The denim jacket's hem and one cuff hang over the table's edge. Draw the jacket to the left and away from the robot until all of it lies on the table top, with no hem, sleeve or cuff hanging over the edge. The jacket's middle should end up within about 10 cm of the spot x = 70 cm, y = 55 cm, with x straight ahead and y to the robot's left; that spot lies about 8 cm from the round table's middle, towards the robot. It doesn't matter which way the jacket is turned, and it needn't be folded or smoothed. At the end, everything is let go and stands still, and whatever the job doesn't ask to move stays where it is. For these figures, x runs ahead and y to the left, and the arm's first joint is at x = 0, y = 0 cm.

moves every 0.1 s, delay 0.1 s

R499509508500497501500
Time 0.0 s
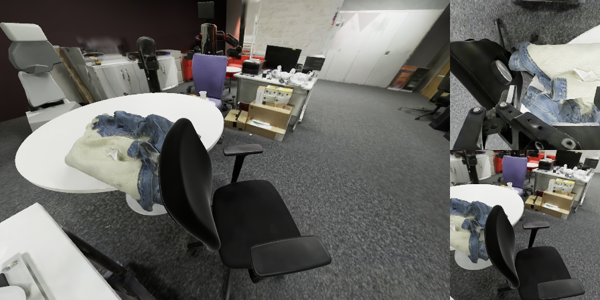C539 R393518326522597496413521544087e361463210

R499518515500493502500
R499527523499491503494
R499528525499491503494
R498525524500491502500
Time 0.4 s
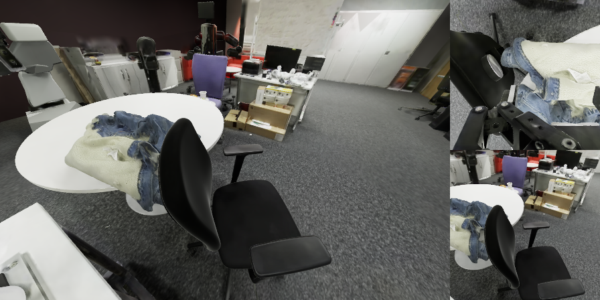C539 R392527333519598497408519533081e364460215

R497526523500491502500
R498527522500491502500
R499527523499491503500
R499527524499491503493
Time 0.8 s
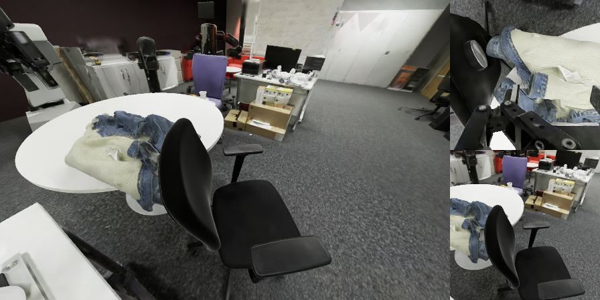C539 R391538343516599499403516520081e368456224

R498526524499490503493
R498525524500491502500
R499525523500491502500
R499526524500490502500
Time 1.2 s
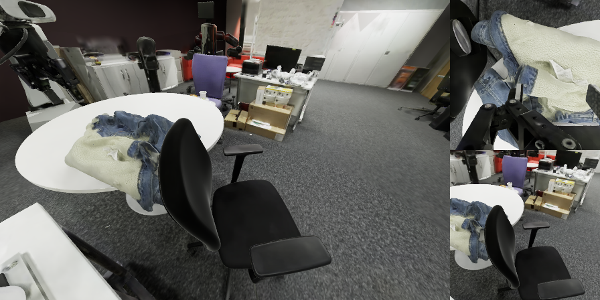C539 R390548352513599500401513506074e373453235

R499525523499491502500
R500526524499491502494
R499526524499491503494
R499525523500491503495
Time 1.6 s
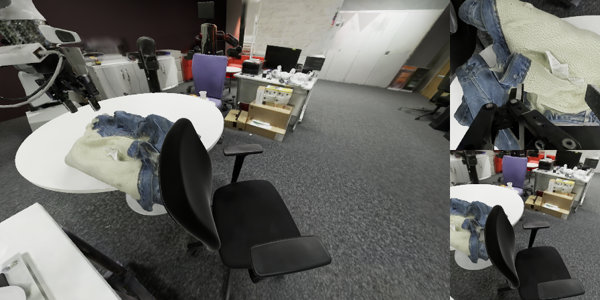C539 R389559361509600501401509492067e377452248

R500527522500491502500
R500527522500490502500
R499528521499491502500
R499530519499491503493
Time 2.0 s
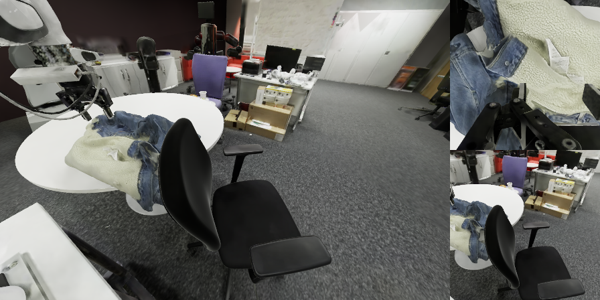C539 R388571370505600501402505479067e382453261

R500530516499491502493
R500529513500492502495
R501518509500495501500
R501514506500496501500
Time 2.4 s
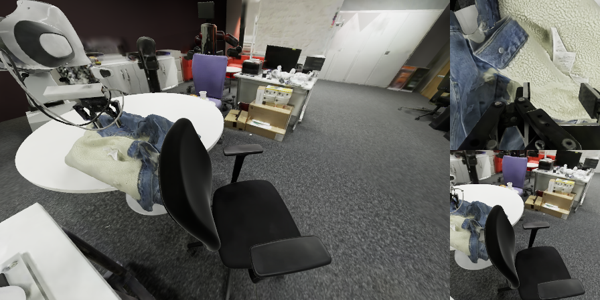C539 R388582375502600500405502468060e387455272

R501513504500495501500
R500516505500496501500
R501514505500497501500
R501509504500497500500
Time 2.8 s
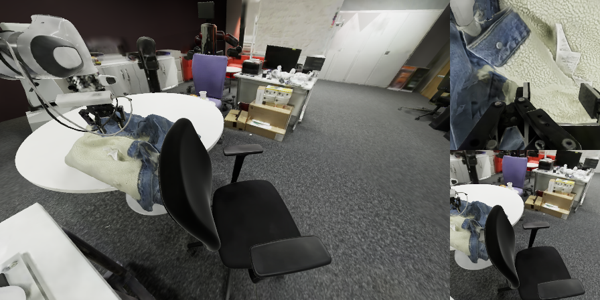C539 R388587376501600500407501463060e388457276

R500508503500497501500
R500508502
R500508503500498501500
R500507503
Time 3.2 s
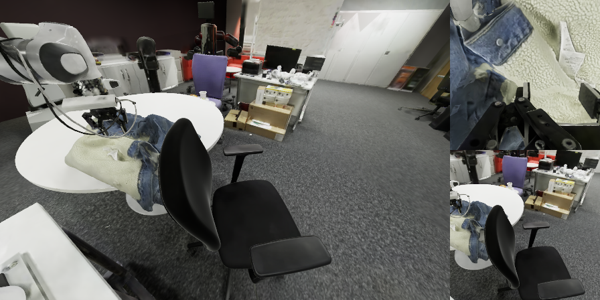C539 R388590377500600500408500460060e390458279

R501506503500498500500
R501504502
R501502501
hold
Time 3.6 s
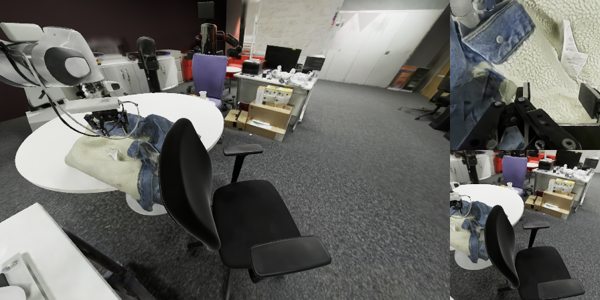C539 R388592378500600500409500458060e390459280

hold
R501503500
R501506499
R501508499
R501508499
R501507499
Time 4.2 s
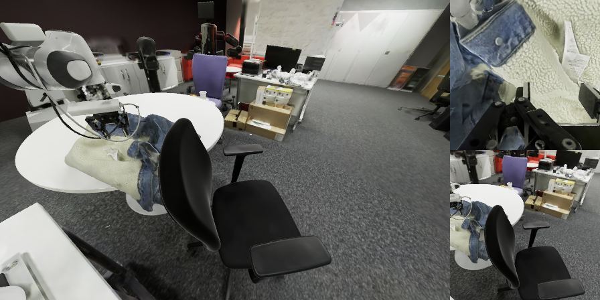C539 R388594377500600500409500458060e391459281

R501506499
R501507499
R501508500
R501507500
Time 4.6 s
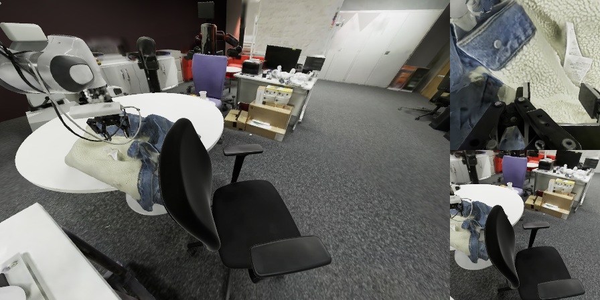C539 R388597377500600500409500458060e391460282

R500507500
R500507500
R500508500
R500508500
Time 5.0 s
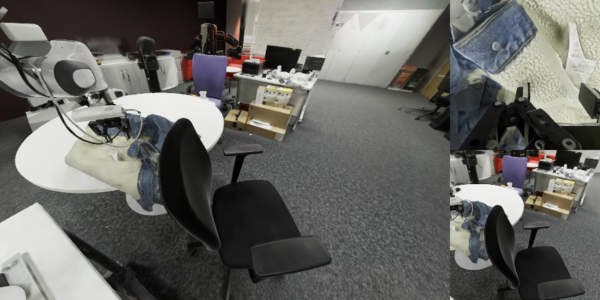C539 R388599377500600500409500458060e392461284

R500500500
hold
hold
hold
R500501499500500500460
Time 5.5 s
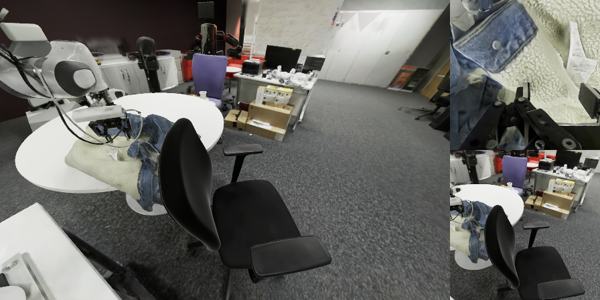C539 R388599377500600500409500458060e392461284

R500501499500500500460
R499501499500500500460
R498502498499500500460
R497504497499500500462
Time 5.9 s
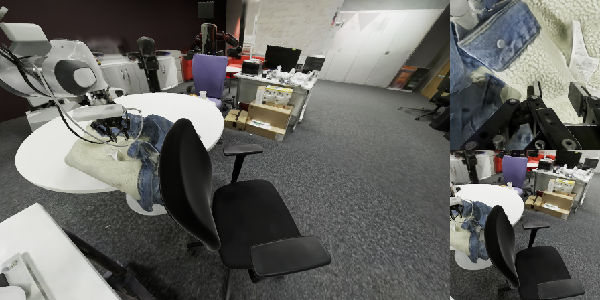C539 R389598378501600501409501458028e392461283

R497504496499500500471
R497505496499500500481
R497504496499500500490
R497504497499500500490
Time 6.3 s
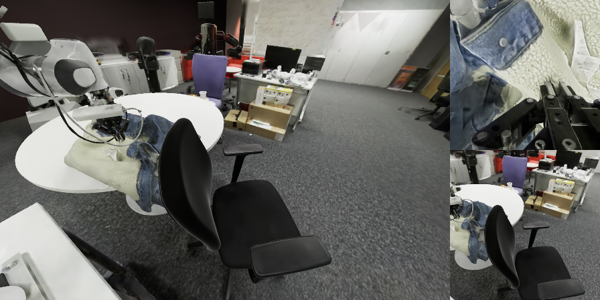C539 R389598378501600501409501458010e391461283

R497504497499500500490
R497504497
R497504497
R497504497
R498504497
R498504497
R498504497
R498504497
R498504497
R498504497
R498504497
R498504497
R498504497
R497498499
R496491501
R495478505
R494467508
R493458513
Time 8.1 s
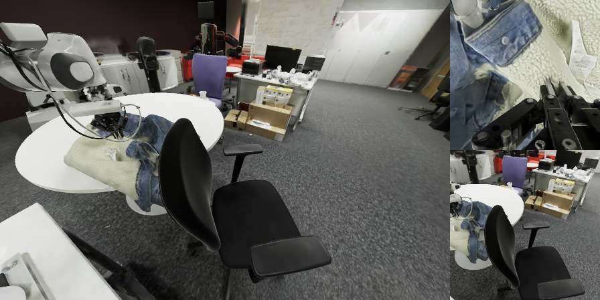C539 R388591379501600499409500458010e390459281

R493453517
R491452524
R489455529
R487469533
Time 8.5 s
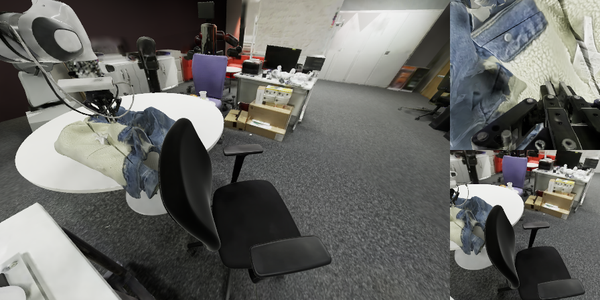C539 R384574387501600500409500458010e389458279

R488479535
R491486531
R490489532
R488491533
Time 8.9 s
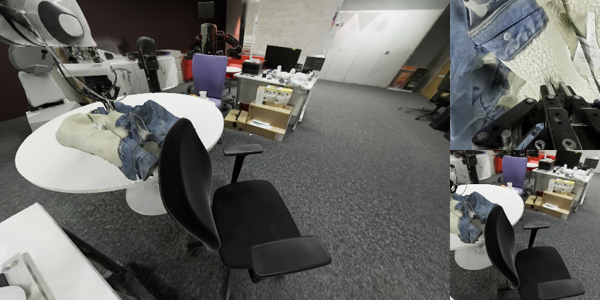C539 R379570398500600499409500458009e389462287

R487494533
R488499534
R490501533
R490502531
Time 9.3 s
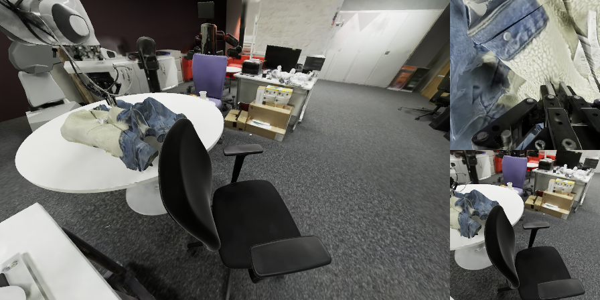C539 R374571410500600499409500458009e390469296

R490509529
R491514526
R493514524
R494518522
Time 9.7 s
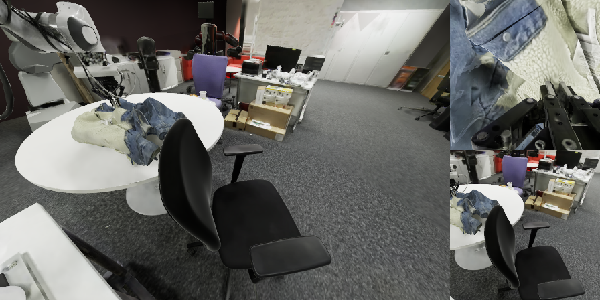C539 R369579420500600499409500458009e389478306

R496521518
R496522515
R496519515
R498514513
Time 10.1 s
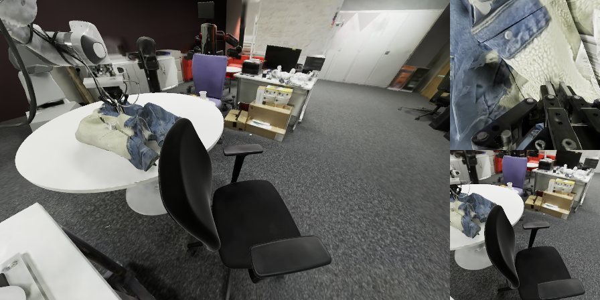C539 R367589425500600499409500458009e388486312

R499514510
R499511508
R499508508
R499506507
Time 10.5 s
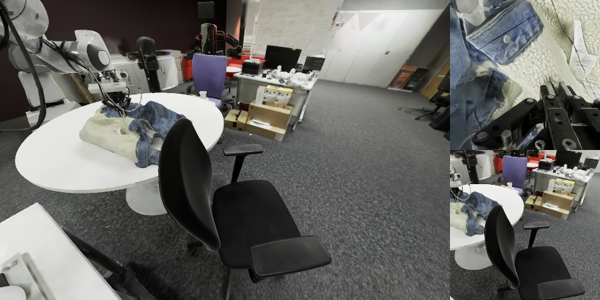C539 R367594427500600499409500458009e388490315

R499506507
R499506507
R499504506
R499504506
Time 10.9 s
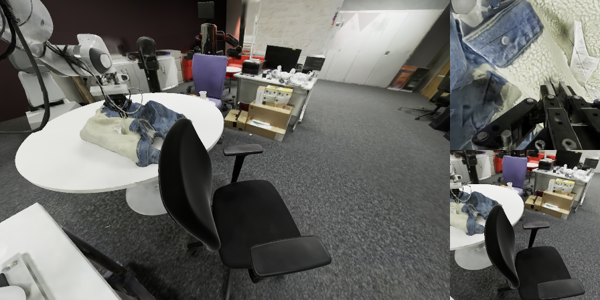C539 R366597428500600499409500458009e388492316

R499505506
R499505506
R499503506
R500502505
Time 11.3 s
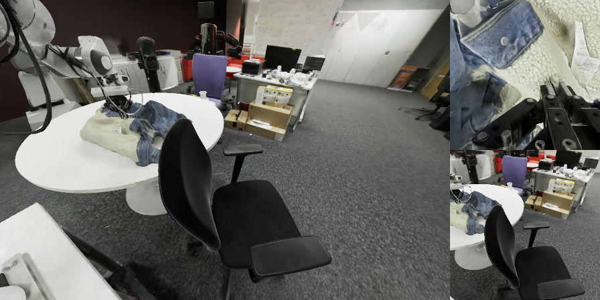C539 R366598428500600499409500458009e387493317

R500502504
R500502504
R500502504
R500502504
R500502504
R500502504
R500502504501500500540
R500502504501500500540
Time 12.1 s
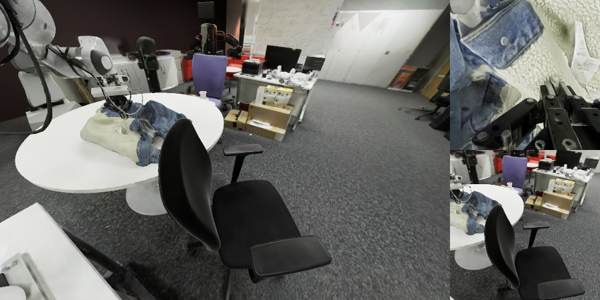C539 R366598429500600499409500458011e387493317

R500502503501500500540
R502502502501500500536
R502501501500500500528
R502500500500500500519
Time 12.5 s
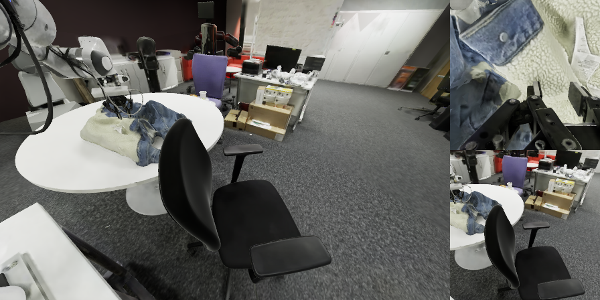C539 R366599430500600500409500458047e387494317

R500500500500500500510
hold
hold
hold
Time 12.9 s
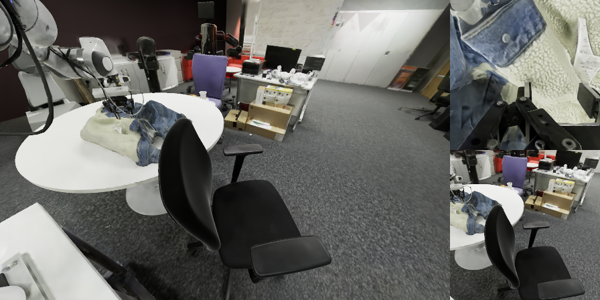C539 R366599430500600500409500458057e387493317

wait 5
R500490499
R500480499
R501465495
R501459492
R502458486
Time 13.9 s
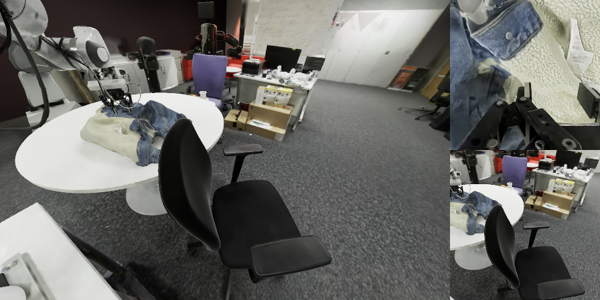C539 R366586429501600500409501458057e387488313

R503461481
R504464477
R504464477
R502479486
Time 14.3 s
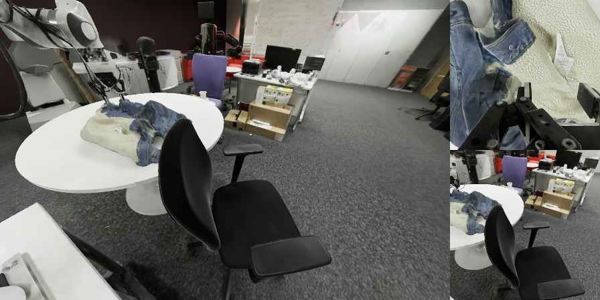C539 R368570421501600500409501458057e388478306

R500495495
R499506501
R500503502
R501497501
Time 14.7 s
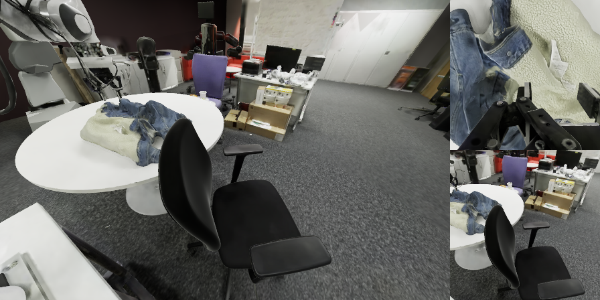C539 R368569420500600500409500458057e388475304

R500498499
hold
hold
hold
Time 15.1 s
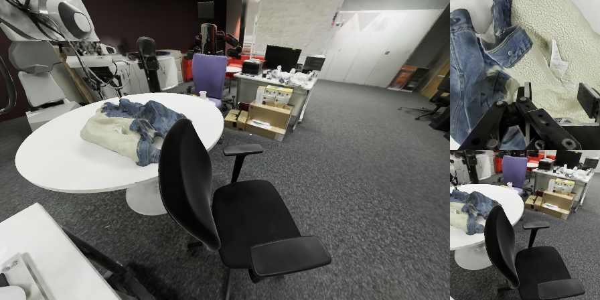C539 R368568420500600500409500458057e388475304

hold
hold
hold
hold
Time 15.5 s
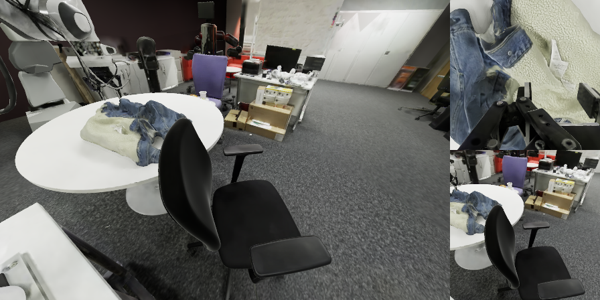C539 R368568420500600500409500458057e388475304

hold
hold
hold
hold
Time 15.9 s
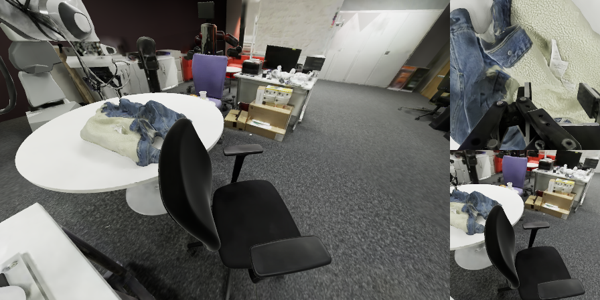C539 R368569420500600500409500458057e388475304

hold
hold
hold
hold
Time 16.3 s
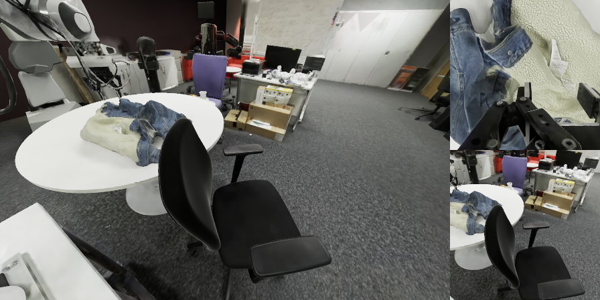C539 R368569420500600500409500458057e388475304

done
